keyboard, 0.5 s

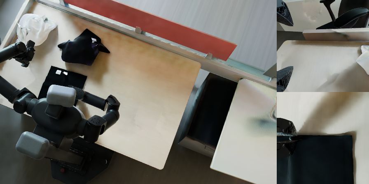R -468 2392 637, 5 99 15, -95 0 32, 9. L -917 2207 843, -67 74 6, 71 66 -25, 92. Camera 2409, 0 96 27, 100 0 0

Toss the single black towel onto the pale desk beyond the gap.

R> d5 r24 s2 x9 L> x1
